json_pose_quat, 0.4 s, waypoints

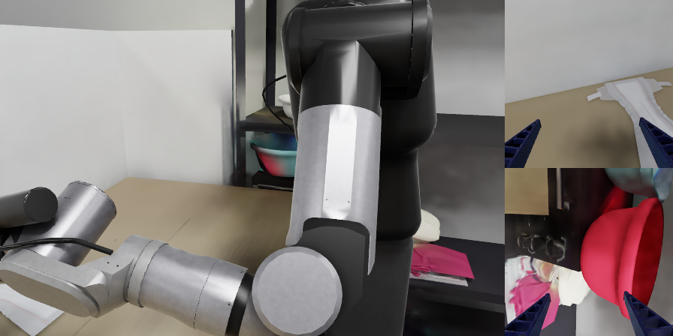R -44 -593 146, 11 -79 -60, 3 -60 80, 77. L 539 324 230, 93 -25 -26, -26 -97 -2, 103. Camera -19 725 520, 24 -93 -29, -97 -25 0
{"right": {"position": [-0.044, -0.593, 0.146], "rotation": [0.446, 0.893, 0.040, 0.043], "gripper": 0.077}, "left": {"position": [0.539, 0.324, 0.230], "rotation": [0.073, 0.788, -0.110, 0.602], "gripper": 0.103}}

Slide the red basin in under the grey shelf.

{"right": {"position": [-0.044, -0.588, 0.143], "rotation": [0.440, 0.896, 0.039, 0.043]}}
